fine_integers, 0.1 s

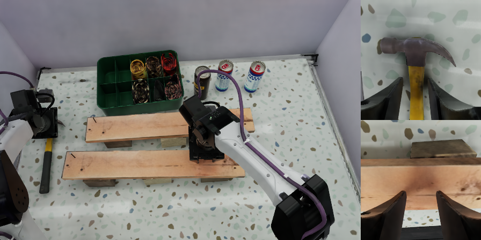R 331 -70 98, 21 -1 -98, 5 -100 2, 41. L 442 474 21, 46 23 -86, 16 -97 -17, 33. Camera 49 -7 872, 47 2 -88, 2 -100 -1
33145,-6961,9768,31075,797,3312,4061,44221,47365,2086,-28349,-1717,-7268,3319

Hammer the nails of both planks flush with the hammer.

33059,-6706,8689,31087,537,3246,4067,44252,47436,2372,-28356,-1721,-7275,0
